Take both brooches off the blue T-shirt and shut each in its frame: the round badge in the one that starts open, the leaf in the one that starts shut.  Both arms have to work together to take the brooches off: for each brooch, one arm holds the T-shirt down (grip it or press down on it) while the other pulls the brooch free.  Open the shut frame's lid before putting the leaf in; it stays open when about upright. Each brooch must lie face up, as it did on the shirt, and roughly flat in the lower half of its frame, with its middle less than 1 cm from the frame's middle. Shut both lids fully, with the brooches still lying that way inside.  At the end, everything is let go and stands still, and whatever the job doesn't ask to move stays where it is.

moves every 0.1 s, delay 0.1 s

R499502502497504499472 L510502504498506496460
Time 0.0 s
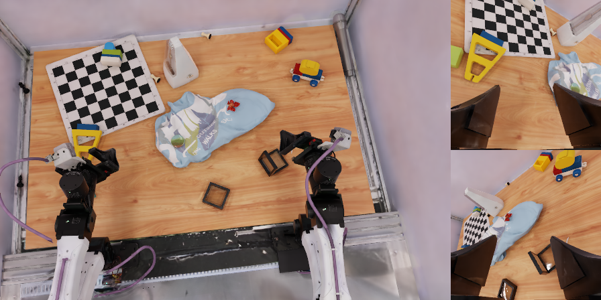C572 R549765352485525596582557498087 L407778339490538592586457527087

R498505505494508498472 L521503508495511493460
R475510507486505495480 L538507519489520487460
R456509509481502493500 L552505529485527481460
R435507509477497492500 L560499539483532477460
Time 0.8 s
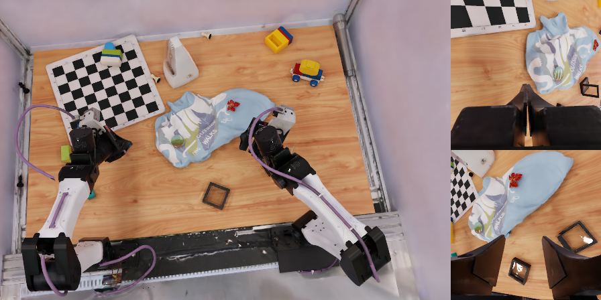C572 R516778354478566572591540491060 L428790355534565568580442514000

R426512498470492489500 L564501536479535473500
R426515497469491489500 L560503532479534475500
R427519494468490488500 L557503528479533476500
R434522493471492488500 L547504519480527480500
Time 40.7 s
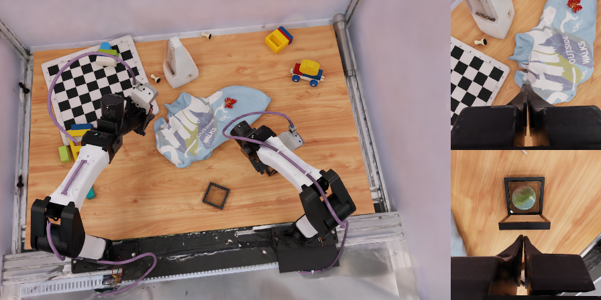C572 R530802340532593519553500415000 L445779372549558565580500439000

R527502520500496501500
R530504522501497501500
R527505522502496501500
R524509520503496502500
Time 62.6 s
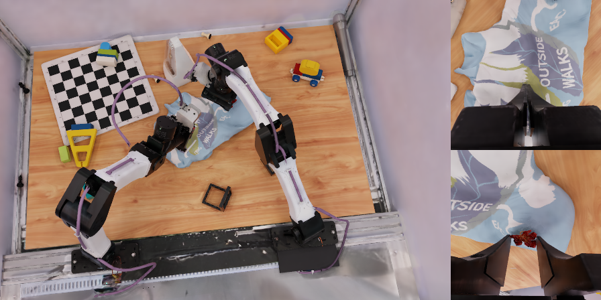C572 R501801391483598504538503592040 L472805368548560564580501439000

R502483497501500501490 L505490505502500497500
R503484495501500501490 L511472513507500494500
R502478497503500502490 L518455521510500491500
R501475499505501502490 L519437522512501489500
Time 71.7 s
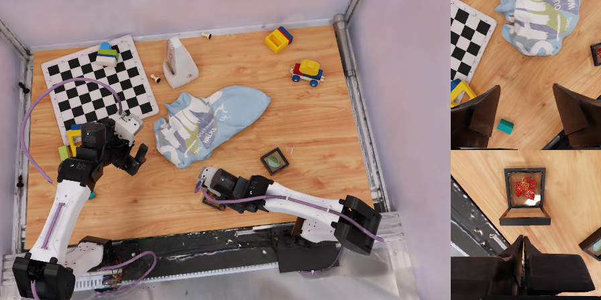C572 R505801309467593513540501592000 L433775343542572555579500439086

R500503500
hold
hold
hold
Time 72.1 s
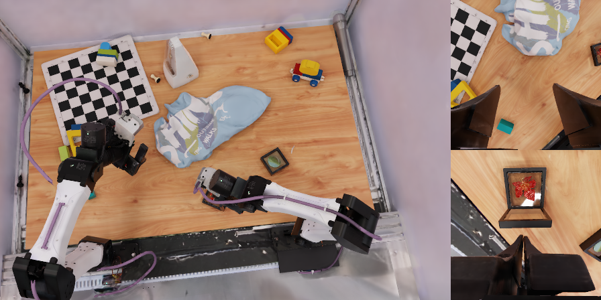C572 R505802309468594513540501592000 L433775343542572555579500439086

hold
R493499504500499501500
R486499507
R477499511
R468495515
R460490520501499505500
R457488522502499506500
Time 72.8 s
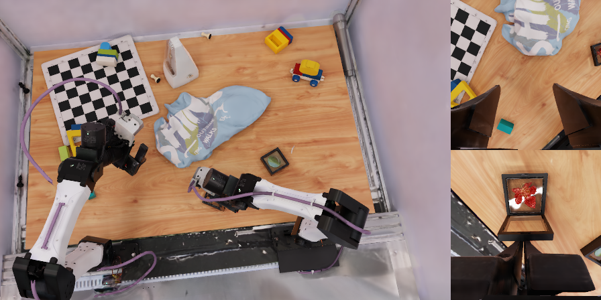C572 R501805311471595512540501592000 L433775343542572555579500439086

R459493521502499506500
R461497519502499506500
R465502518502499506500
R468505517502499506500
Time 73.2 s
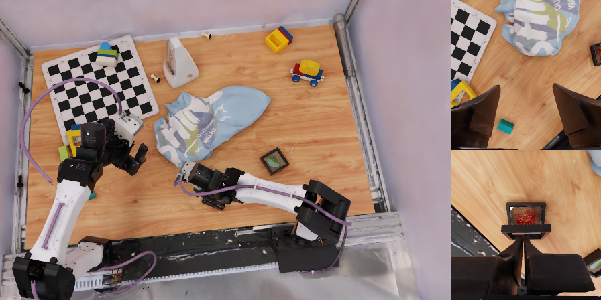C572 R491806315470595512540501592000 L433775343542572555579500439086

R474506515501499505500
R478506513501499505500
R484504510501499504500
R488503509501499503500
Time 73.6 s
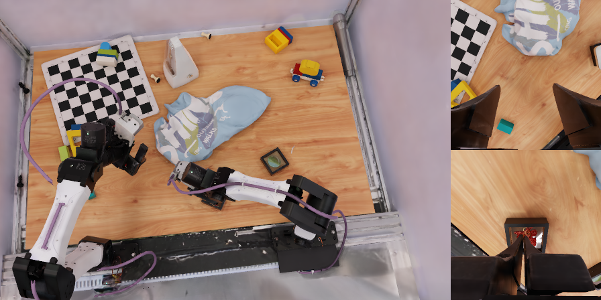C572 R487811316470595513540501592000 L433775343542572555579500439086

R491503508
R492502507
R491496508
R489490508
R489477508500499502540
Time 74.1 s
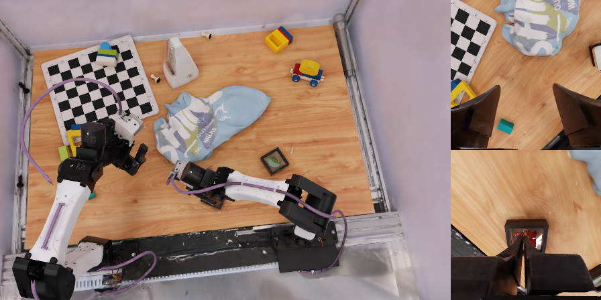C572 R486811317469594513540501592000 L433775343542572555579500439086

R491464508500499502540
R503453502500499502540
R516447497500499501540
R526448492499499501540
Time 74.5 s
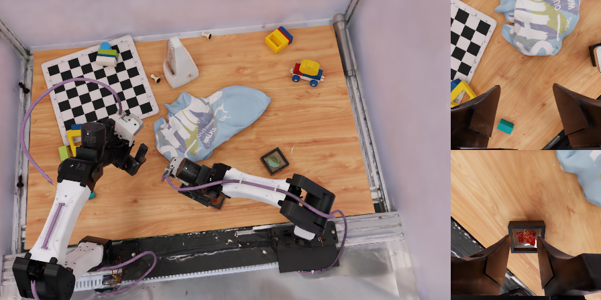C572 R484805318468594513540501592048 L433775343542572555579500439086

R527450492500499501532
R520461495500499501510
R516472496
R510481499
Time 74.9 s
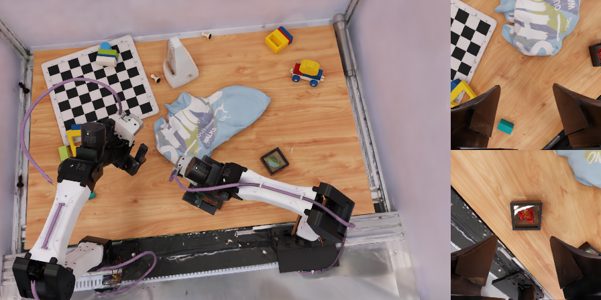C572 R489794315467593514540501592086 L433775343542572555579500439086

R505484501
R501484502
R499484503500499503500
R498483504501499503500
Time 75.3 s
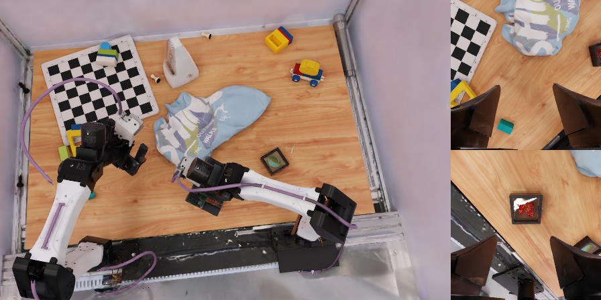C572 R492793314470595512540501592086 L433775343542572555579500439086

R497483504501499504500
R497485503501499504500
R499491502
R501497500
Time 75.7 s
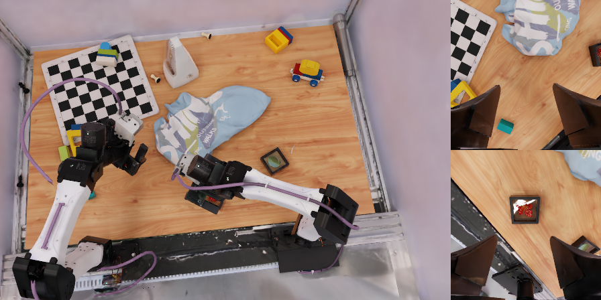C572 R492789315467594514540500592086 L433775343542572555579500439086

hold
R500502499
R499502499
R499502500
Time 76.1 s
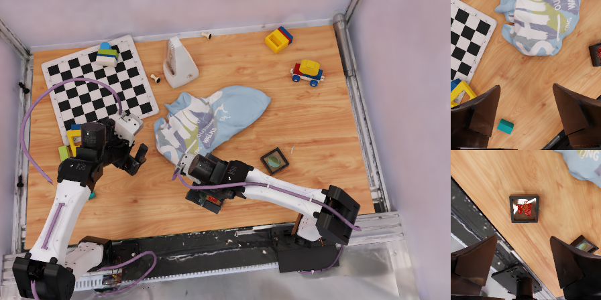C572 R492789315467593514539500592086 L433775343542572555579500439086

R499502500
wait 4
L495503509499496501460
L491507517497492502460
L482517536493484503460
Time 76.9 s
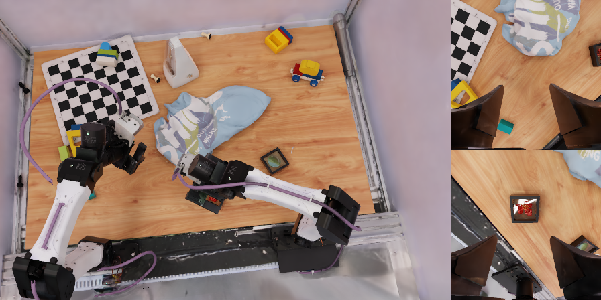C572 R492789315467593513539501592086 L433776343542572555580500440061

L475525554490477505460
L468529570489472506460
L466531575489470506473
L466530576489470506500
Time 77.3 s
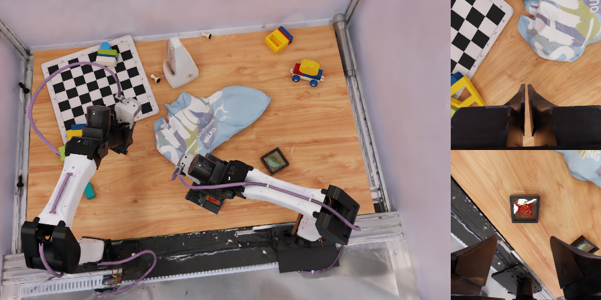C572 R492789315467594513539501592086 L428784353531580551588497453004

L466530576489471507500
L469532568490475506500
L472535557489478505500
L476540542490483504500
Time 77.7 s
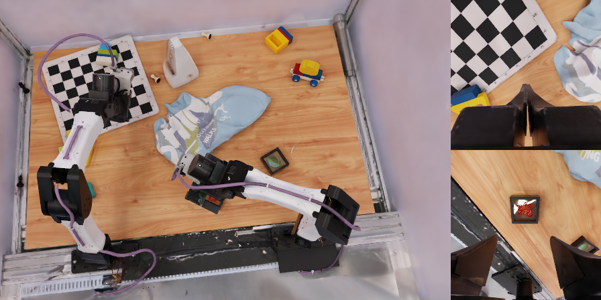C572 R492789315467593513539501592086 L419795380511587547598498480000

L479541536491486504500
L484538527493490503500
L487533522495493502500
L490526513497496502500
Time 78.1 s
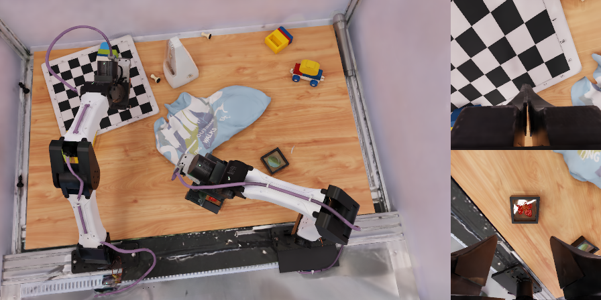C572 R492789315467593513539501592086 L415808392504591541600499492000

L492521509499497502500
L494518506
L495520506
L495522501499498501500
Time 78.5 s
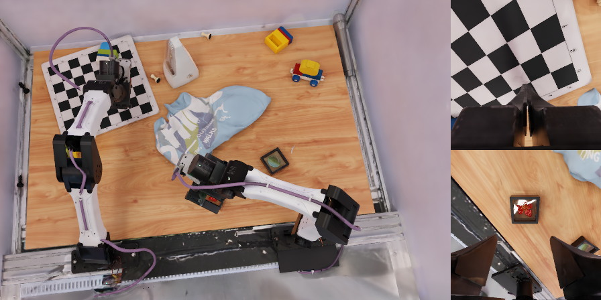C572 R492789315467593513539501592086 L414812395503591541600500493000

L495526496497498501500
L495523494496498501500
L495519495496499501500
L496515497497499501500
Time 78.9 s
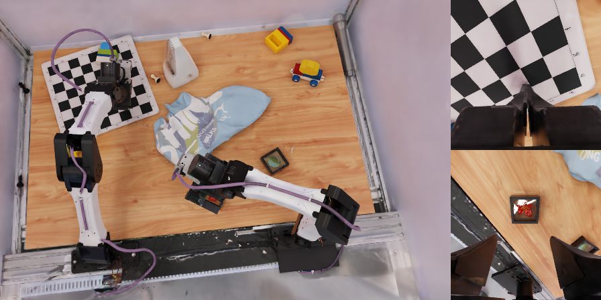C572 R492789315467593513539501592086 L414815395503591541600500494000

L498515496497498501500
L500515496497498501500
L502515496497498501500
L504515496496499501500
L505515496496499502500
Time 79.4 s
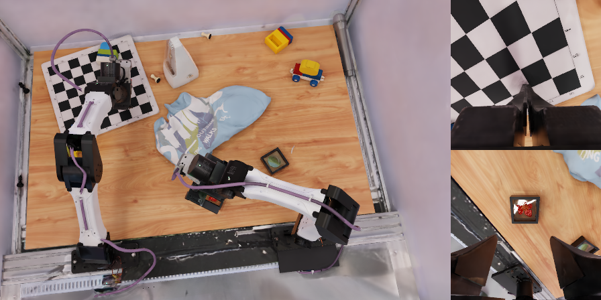C572 R492789315467593513539501592086 L414815395503591542600500495000

L507515496496499502500
L509515496496499502500
L510515496496500501500
L511515496496500500500
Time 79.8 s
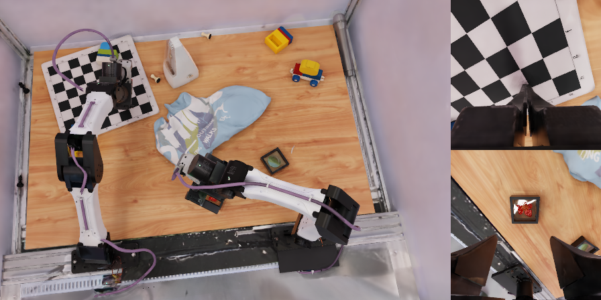C572 R492789315467593513539501592086 L414815395501591542600501496000

L509515496496501500500
L507515496496500500500
L506515496496500500500
L506515496496500500500
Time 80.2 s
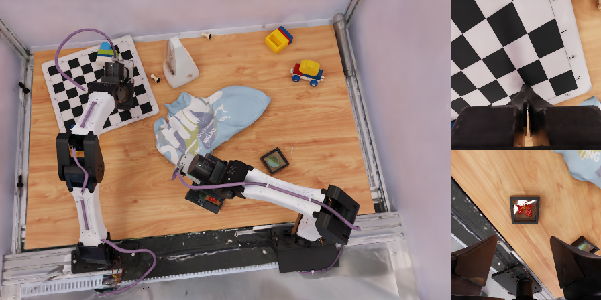C572 R492789315467593513539501592086 L415815395500591542600501496000

L505515496496501500500
L505515496496501500500
L505515496496501500500
L504514495496500500500
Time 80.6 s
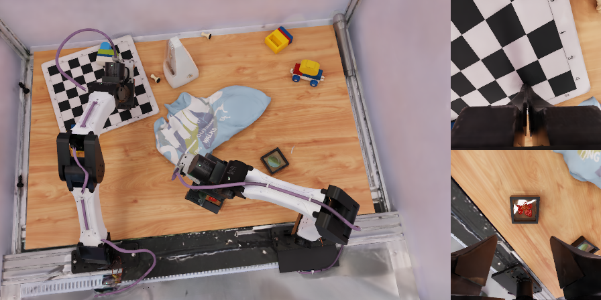C572 R492789315467593513539501592086 L416815396500591542600501496000

L503514494496500500500
L503514494496500499500
L503514494496500499500
L503514494496501499500
L503514494496501499500
L503514494496500499500
L503514494496500499500
L503514494496501499500
L502505497496501499500
L501497500496501499500
L498475507496501500500
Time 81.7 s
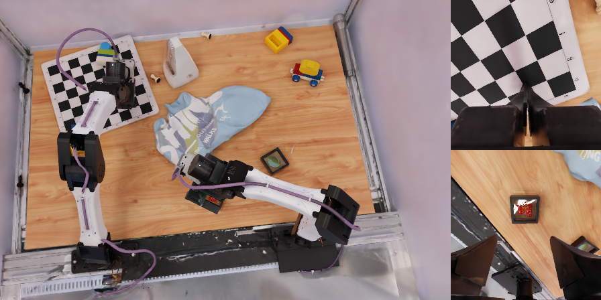C572 R492789315467593513539501592086 L416815396500591541600502496000

L494454513497501500500
L482435513499500501500
L470425508500499503500
L448433493497496505500
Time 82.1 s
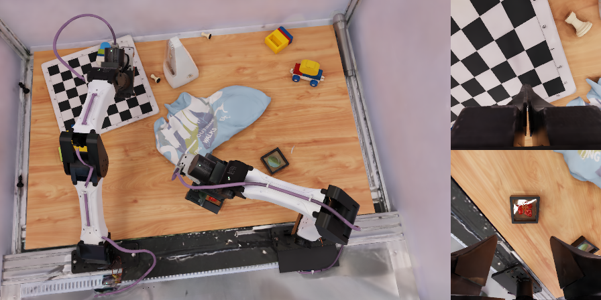C572 R492789315467593513539501592086 L416804403501591542600501496000

L427446483495493507500
L410468475493490509500
L403481473494490510500
L403491475496490511500
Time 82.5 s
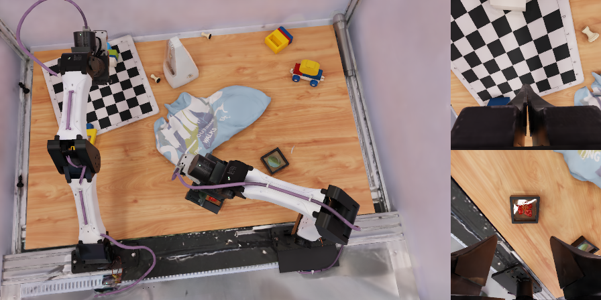C572 R492789315467593513539501592086 L398788403494590543600505504000

L405493480499490511500
L409495483501491511500
L412493488504492511500
L425498493506494510500
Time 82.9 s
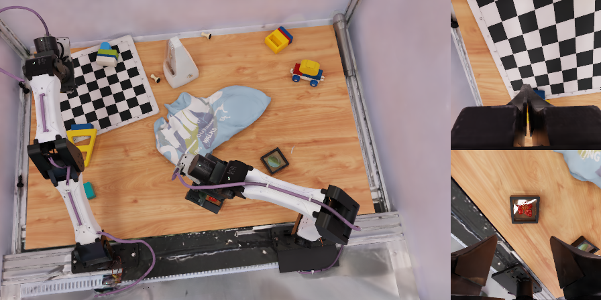C572 R492789315467593513539501592086 L371790397483591537598512516000

L437505497506497508500
L452515495504499506500
L461516495504501505500
L471514492502501504500
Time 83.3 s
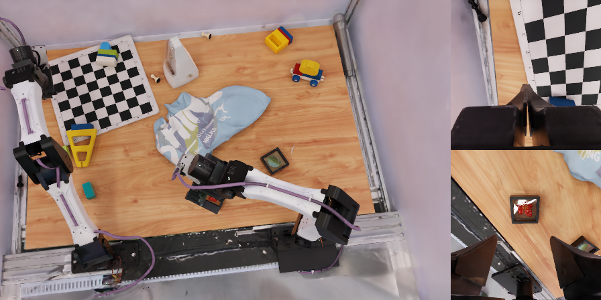C572 R492789315467593513539501592086 L354797393477590536596515522000

L478506490502500503500
L484491496504500503500
L488484500505501503500
L490477502506501503500
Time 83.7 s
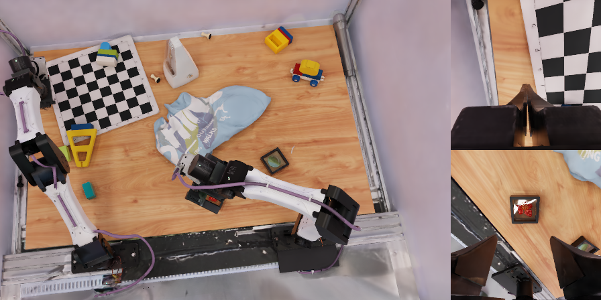C572 R492789315467593513539501592086 L350806390477592532596516522000

L490477502505501503500
L491477501505501503500
L491477500505501503500
L491478501505501503500
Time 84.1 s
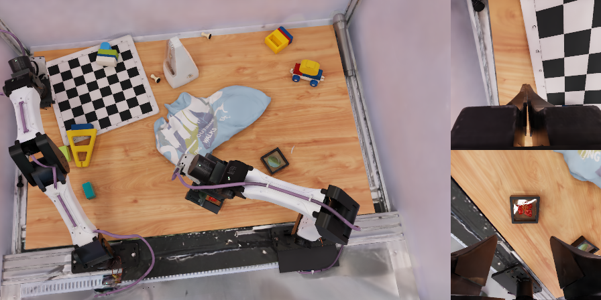C572 R492789315467593513539501592086 L349806390477592533596516522000

L493479501504500503500
L496484501503500502500
L500492501
hold
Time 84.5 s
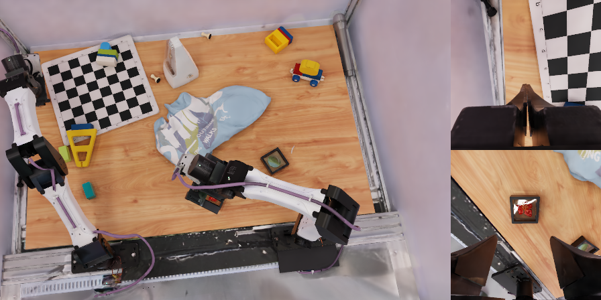C572 R492789315467593513539501592086 L347800390475590537596517522000

L501502500
L501502500
L501502500
L501502500
L501502500
L501502500
L501502500
L500502500
L500502500
L501509504502500498500
L502516508505501495500
L502529507505501492500
L502541504505501490500
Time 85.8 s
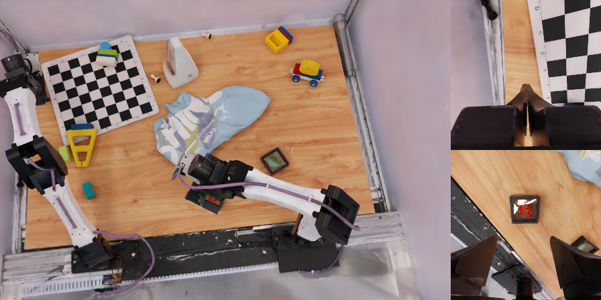C572 R492789315467593513539501592086 L347801391476589539596516522000

L500541500503499491500
L497539497501498494500
L498533499500498496500
L500532500500499497500
